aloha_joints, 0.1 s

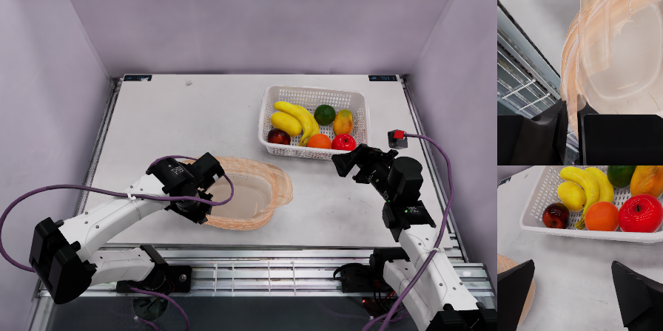R joints 2 39 20 5 -17 27, 282 -226 177, 91 33 -23, 18 -85 -49, 84. L joints -45 66 54 -73 -12 -108, 140 166 120, 20 9 -98, 88 -46 14, 11. Camera -204 30 933, 52 2 -85, 0 -100 -2
[-0.785, 1.144, 0.934, -1.272, -0.203, -1.878, 0.13, 0.042, 0.679, 0.347, 0.095, -0.300, 0.480, 1.00]

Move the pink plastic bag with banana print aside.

[-0.783, 1.153, 0.931, -1.283, -0.205, -1.878, 0.00, 0.042, 0.679, 0.347, 0.095, -0.300, 0.480, 1.00]
